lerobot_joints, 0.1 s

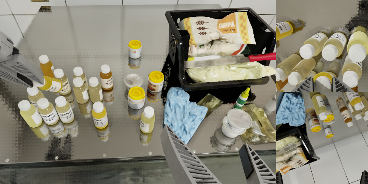R joints -128 -59 115 -166 -9 21 70, 363 -264 296, 92 1 -39, 11 95 30, 119. L joints -52 31 121 -60 -3 -61 -48, 633 95 157, 26 -32 -91, 1 94 -33, 27. Camera 246 -148 547, 65 -7 -75, -7 -100 4
{"right_j1.pos": -128.1, "right_j2.pos": -59.3, "right_j3.pos": 114.9, "right_j4.pos": -166.0, "right_j5.pos": -8.8, "right_j6.pos": 20.9, "right_j7.pos": 69.8, "right_grip.pos": 99, "left_j1.pos": -51.6, "left_j2.pos": 31.4, "left_j3.pos": 121.2, "left_j4.pos": -60.1, "left_j5.pos": -3.1, "left_j6.pos": -61.2, "left_j7.pos": -47.7, "left_grip.pos": 22}

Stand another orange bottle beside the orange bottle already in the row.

{"right_j1.pos": -128.1, "right_j2.pos": -59.3, "right_j3.pos": 114.9, "right_j4.pos": -166.0, "right_j5.pos": -8.8, "right_j6.pos": 20.9, "right_j7.pos": 69.8, "right_grip.pos": 99, "left_j1.pos": -52.2, "left_j2.pos": 30.1, "left_j3.pos": 121.1, "left_j4.pos": -57.0, "left_j5.pos": -5.7, "left_j6.pos": -63.5, "left_j7.pos": -49.7, "left_grip.pos": 14}
